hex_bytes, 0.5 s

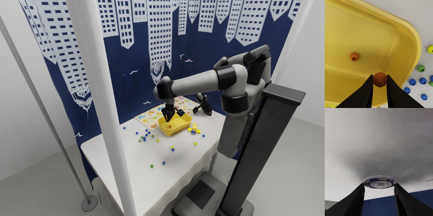R 391 758 1081, 51 86 2, -3 0 100, 39. L 40 676 879, -8 99 -11, -55 -13 -82, 17. Camera 772, 0 55 84, 100 0 0

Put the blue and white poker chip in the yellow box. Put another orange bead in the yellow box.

800800800800800800AA48387809767DF823847F5F
